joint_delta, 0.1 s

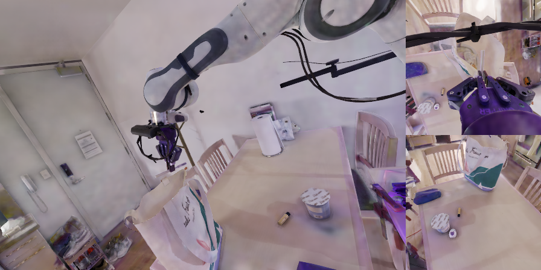R joints 13 25 -8 -81 13 120 104, 745 116 403, 23 17 -96, 95 -24 19, 9. Camera 266 519 620, 56 -79 -24, -81 -46 -37

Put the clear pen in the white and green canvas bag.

R505645505719502436553491
